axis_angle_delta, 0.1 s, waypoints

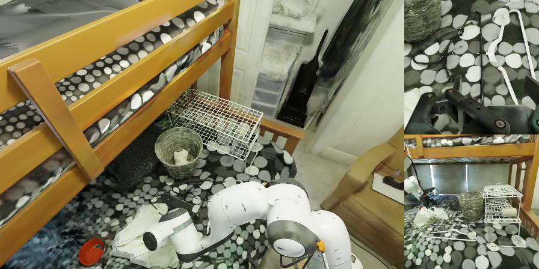R 452 360 186, 51 -51 -70, -68 -74 4, 88. Camera 21 418 1213, 65 -19 -74, -28 -96 0

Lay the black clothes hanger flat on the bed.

done
